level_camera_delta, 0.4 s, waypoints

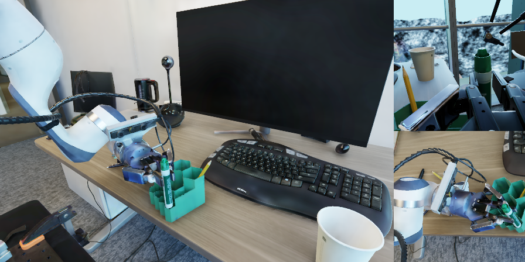R -80 272 391, 62 -3 -78, -78 3 -62, 26. Camera 388, -2 38 92, 100 4 0

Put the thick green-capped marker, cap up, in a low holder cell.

R500497500501500500499
